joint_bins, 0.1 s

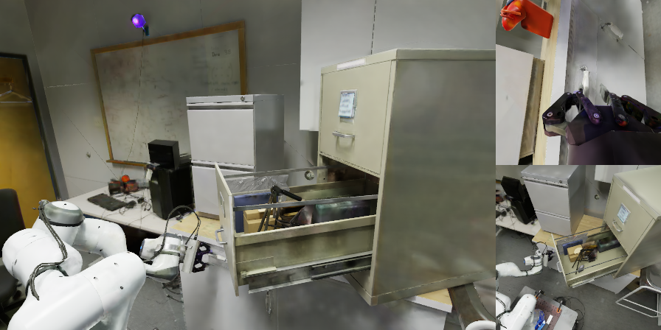R joints 92 81 -63 -121 -30 181 18, 614 206 -79, 78 -39 -49, -55 -5 -84, 39. Camera -192 -533 662, 82 52 -25, 53 -85 -3

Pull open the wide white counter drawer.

125 129 128 131 128 128 128 122
